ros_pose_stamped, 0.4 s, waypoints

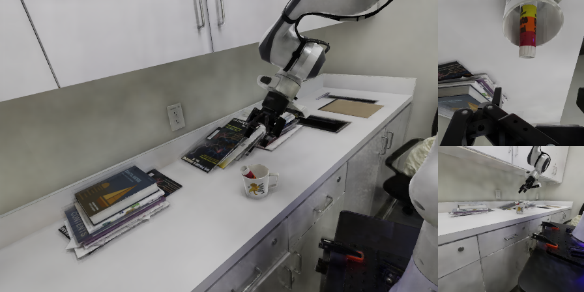R 461 -239 202, 35 55 -76, -84 55 1, 87. Camera 165 411 558, 50 -75 -45, -86 -49 -13
pose: {position: {x: 0.4609, y: -0.2387, z: 0.2018}, orientation: {x: -0.444, y: 0.825, z: 0.168, w: 0.305}}
gripper: {position: 0.0874}

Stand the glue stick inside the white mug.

finished: true
